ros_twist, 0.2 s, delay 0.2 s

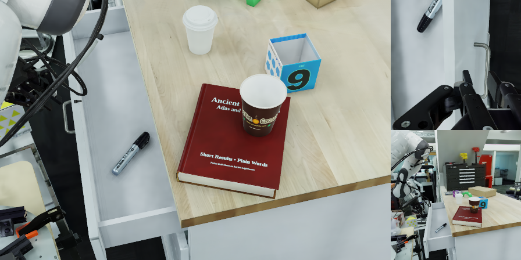R 225 426 -38, 50 -17 -85, -83 17 -52, 27. Camera 200 -456 871, 26 57 -78, 91 -41 0

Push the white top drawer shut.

twist: {linear: {x: 0.068, y: -0.013, z: -0.005}, angular: {x: 0.01, y: -0.02, z: 0.01}}
gripper: {position: 0.026}
